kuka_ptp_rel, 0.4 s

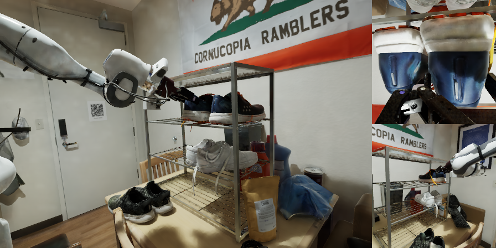R joints -23 -16 13 -134 11 181 -6, 639 -129 515, 87 -20 -46, 23 97 2, 72. Camera 110 -657 514, 67 73 -12, 73 -68 -6

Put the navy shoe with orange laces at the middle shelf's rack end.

PTP_REL {A1 0.15, A2 -0.31, A3 -0.03, A4 -1.07, A5 -0.20, A6 0.76, A7 0.31}
GRIP(40.2)
